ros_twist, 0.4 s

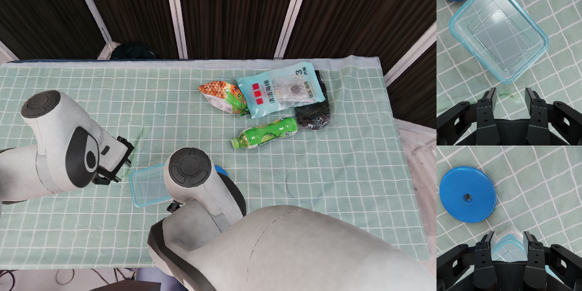R 340 82 97, 7 13 -99, -92 40 -1, 40. L 385 264 102, -7 -13 -99, -92 39 1, 40. Camera 192 -10 842, 37 1 -93, 8 -100 2

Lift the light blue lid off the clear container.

right_twist: {linear: {x: 0.000, y: 0.000, z: -0.023}, angular: {x: 0.00, y: 0.00, z: 0.00}}
right_gripper: {position: 0.040}
left_twist: {linear: {x: 0.001, y: 0.000, z: -0.025}, angular: {x: 0.00, y: 0.00, z: 0.00}}
left_gripper: {position: 0.040}
